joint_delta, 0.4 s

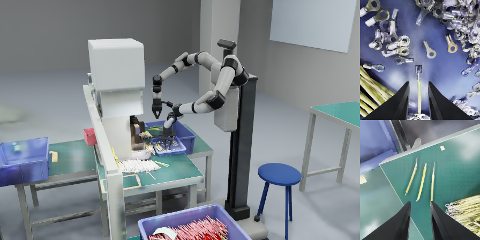R joints -36 80 -47 -111 -43 -44 -57, 357 -300 89, 0 -1 -100, 33 94 -1, 23. L joints -49 30 -79 -102 -23 42 -64, 385 43 15, -1 0 -100, -92 38 1, 21. Camera 881 1718 824, -30 -89 -34, -95 32 0

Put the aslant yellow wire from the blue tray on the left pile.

R500500500500500500500501 L500505498489500508504498
